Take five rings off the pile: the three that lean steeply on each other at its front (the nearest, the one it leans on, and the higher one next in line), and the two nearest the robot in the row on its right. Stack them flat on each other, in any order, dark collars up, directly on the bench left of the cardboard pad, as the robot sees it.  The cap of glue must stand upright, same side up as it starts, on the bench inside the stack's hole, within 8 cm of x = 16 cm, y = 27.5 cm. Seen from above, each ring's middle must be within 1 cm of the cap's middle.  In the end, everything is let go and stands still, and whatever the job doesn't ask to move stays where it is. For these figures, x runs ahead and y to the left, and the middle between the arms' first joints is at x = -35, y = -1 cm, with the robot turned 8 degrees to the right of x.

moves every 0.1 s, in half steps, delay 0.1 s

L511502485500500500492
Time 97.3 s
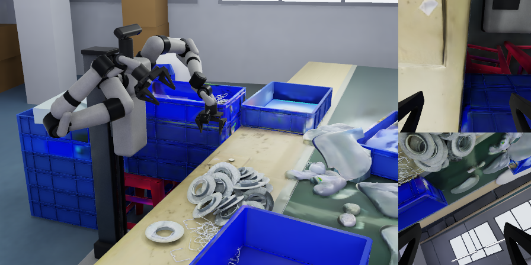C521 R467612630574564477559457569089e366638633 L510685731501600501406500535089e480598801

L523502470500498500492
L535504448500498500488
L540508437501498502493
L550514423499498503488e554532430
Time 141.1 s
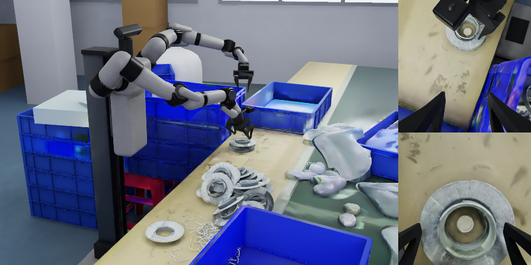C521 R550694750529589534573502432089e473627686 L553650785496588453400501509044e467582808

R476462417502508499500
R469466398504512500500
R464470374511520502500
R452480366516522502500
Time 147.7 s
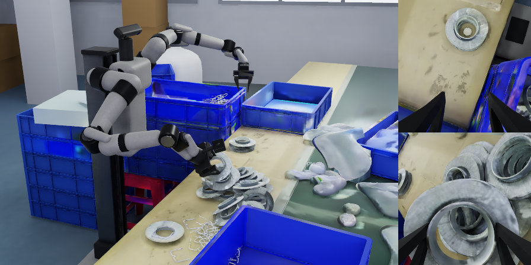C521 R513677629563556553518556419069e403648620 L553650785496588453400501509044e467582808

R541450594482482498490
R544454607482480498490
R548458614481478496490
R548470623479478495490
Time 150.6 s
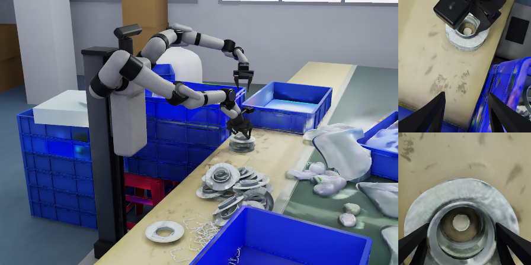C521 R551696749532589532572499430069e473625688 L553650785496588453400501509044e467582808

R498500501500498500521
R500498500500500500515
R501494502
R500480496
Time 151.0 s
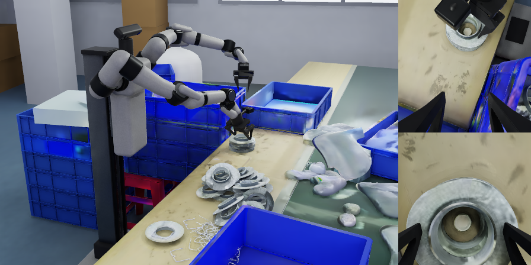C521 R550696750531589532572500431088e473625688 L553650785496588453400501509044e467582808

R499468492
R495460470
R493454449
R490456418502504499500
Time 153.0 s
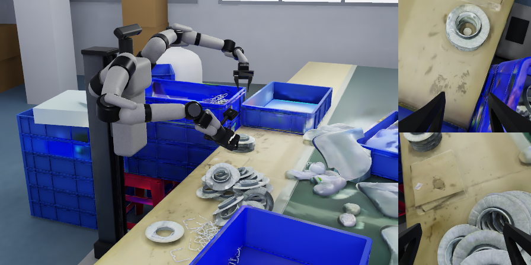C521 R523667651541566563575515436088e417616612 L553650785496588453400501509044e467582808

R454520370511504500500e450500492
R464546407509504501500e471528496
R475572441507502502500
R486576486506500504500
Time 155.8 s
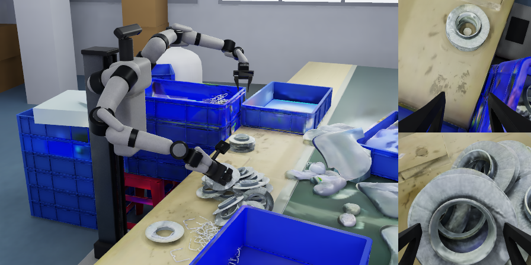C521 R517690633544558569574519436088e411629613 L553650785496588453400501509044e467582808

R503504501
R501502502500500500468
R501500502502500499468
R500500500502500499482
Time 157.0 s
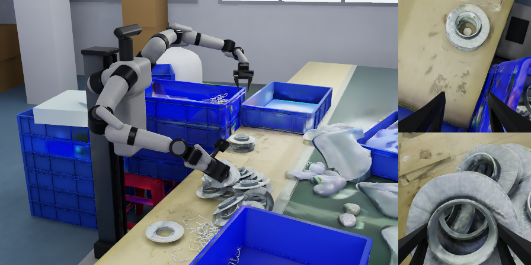C521 R516687634544557569574520436070e410627612 L553650785496588453400501509044e467582808

R517442532496500500490
R520448552492500501490e506492498
R519458566490500502490e513502501
R523466581490500502490
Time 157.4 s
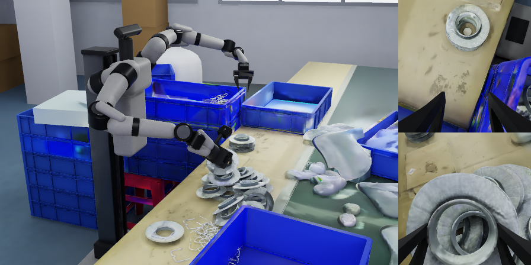C521 R519677642543561567574519435070e412624612 L553650785496588453400501509044e467582808

R525476591488498502490
R530478606487496501490
R534480611487498501490
R535484619486498501490
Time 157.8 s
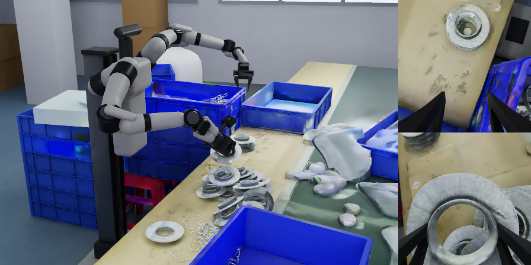C521 R523675660541568561572516433070e420628614 L553650785496588453400501509044e467582808

R539482629486496501490e590550549
R542482636486496501490e603552565
R543484644486496501490
R542492642484498504490
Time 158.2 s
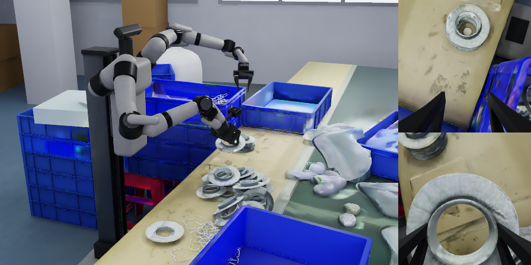C521 R530676686538576553572511432070e437637625 L553650785496588453400501509044e467582808

R546492635484498502490
R543494640486496501490
R543498638484498502490
R541504634484498504490
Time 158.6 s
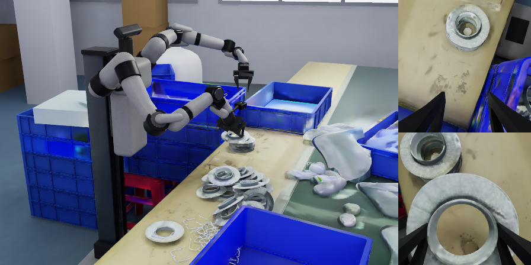C521 R538678712534583543572506431070e457640646 L553650785496588453400501509044e467582808

R539504633486498503490
R534508616488498502490
R530514604490498502490
R526520584493498498490
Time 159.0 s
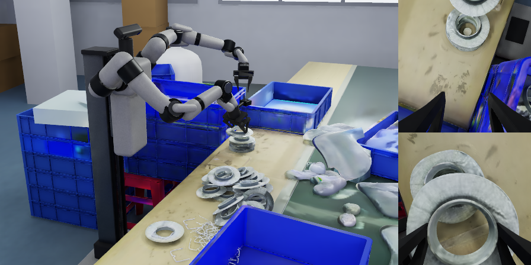C521 R545683736530589535572502431070e469636670 L553650785496588453400501509044e467582808

R522522573e517458573
R516526552e511468551
R510530532
R505522519
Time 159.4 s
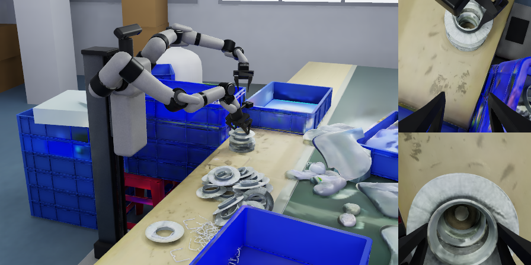C521 R550690748531589532572500431070e472630683 L553650785496588453400501509044e467582808

R500518511
R498510507
R498504505
R498498505
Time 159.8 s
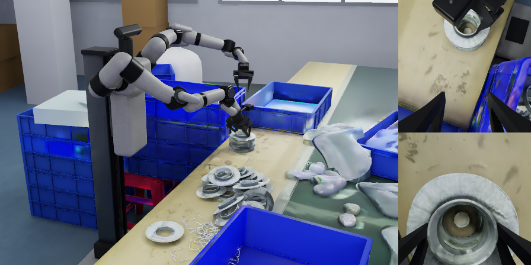C521 R550693749532589532572499431070e472630686 L553650785496588453400501509044e467582808

R500498504
hold
hold
hold
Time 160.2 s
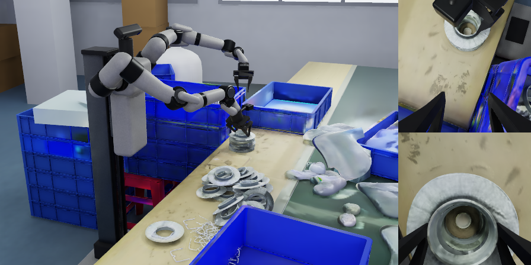C521 R550693750531589532572500431070e472630686 L553650785496588453400501509044e467582808

hold
R500500500500500500521
R500500500500500500521
R500498500500500500515
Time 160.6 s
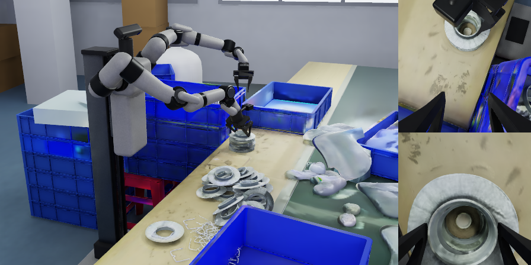C521 R550693750531589533573500431081e472630686 L553650785496588453400501509044e467582808

R500496500
R498482501
R497470497
R495450491
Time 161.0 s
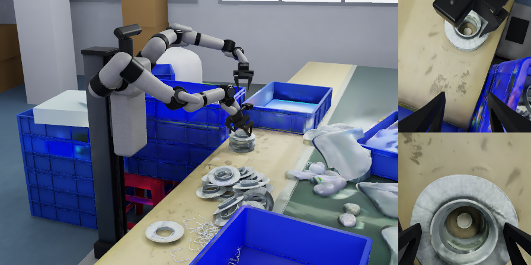C521 R550691751531589533573500432089e472630686 L553650785496588453400501509044e467582808

R492442479
R488440468
R483440462
R481456462
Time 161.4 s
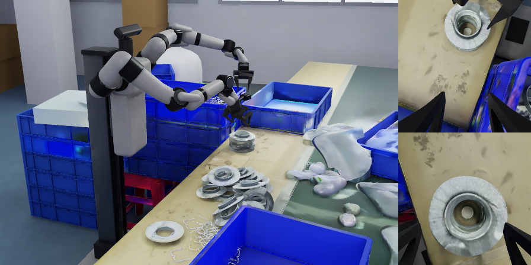C521 R547679749531589534574500432089e473630681 L553650785496588453400501509044e467582808

R484468463e498500467
R491486476e500494478
R503496480
R502500489
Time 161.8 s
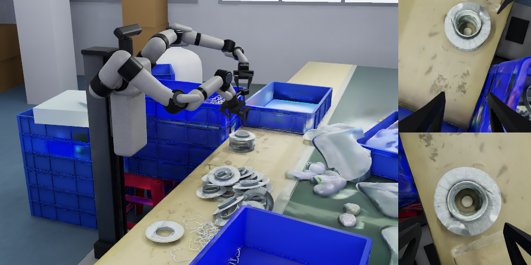C521 R543673745531589534573501432089e472630676 L553650785496588453400501509044e467582808

R502500489
R503500490
R503500490
R502500493
R502498495
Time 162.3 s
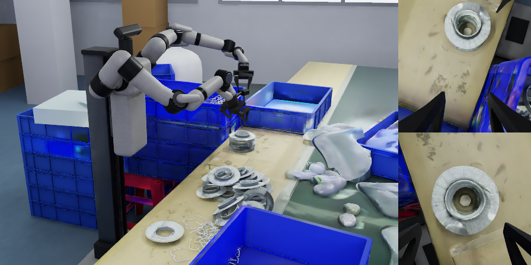C521 R544673744531589533573500432089e472630676 L553650785496588453400501509044e467582808

hold
hold
hold
hold
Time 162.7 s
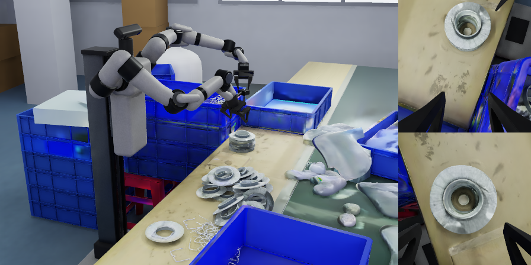C521 R544673744531589533573499431089e472630676 L553650785496588453400501509044e467582808

hold
hold
hold
hold
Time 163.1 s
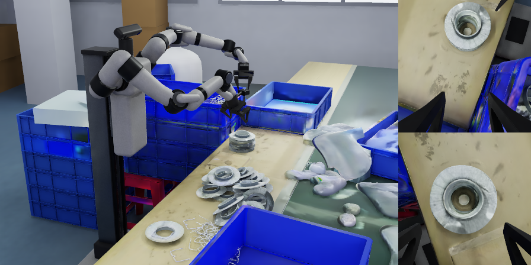C521 R544673744531589533573499431089e472630676 L553650785496588453400501509044e467582808

hold
hold
hold
hold
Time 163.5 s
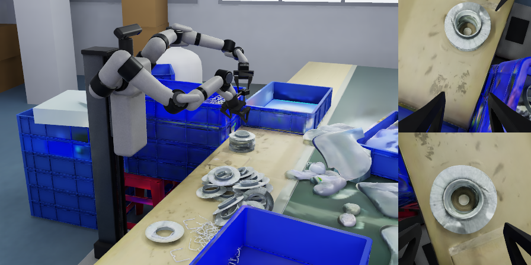C521 R544673744531589533573499431089e472630676 L553650785496588453400501509044e467582808

hold
hold
hold
hold
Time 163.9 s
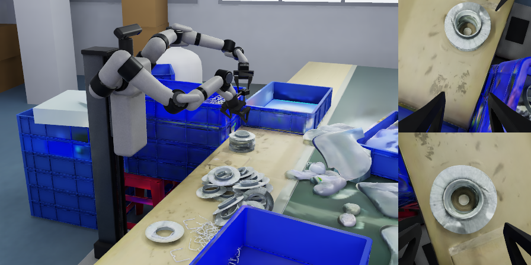C521 R544673744531589533573499431089e472630676 L553650785496588453400501509044e467582808

done
